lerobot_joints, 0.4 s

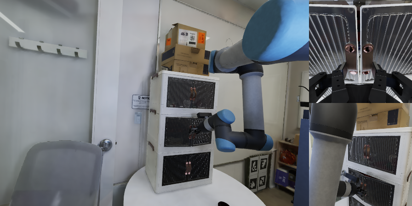R joints -211 -9 111 -248 -66 -15, 617 -94 422, 86 -4 -51, -5 -100 -1, 46. Camera -68 461 628, 94 -35 -3, -35 -94 6
{"j1.pos": -210.8, "j2.pos": -9.2, "j3.pos": 111.4, "j4.pos": -248.4, "j5.pos": -65.9, "j6.pos": -15.0, "grip.pos": 55}

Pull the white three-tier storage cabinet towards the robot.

{"j1.pos": -212.0, "j2.pos": -8.7, "j3.pos": 114.0, "j4.pos": -251.7, "j5.pos": -65.5, "j6.pos": -15.6, "grip.pos": 6}
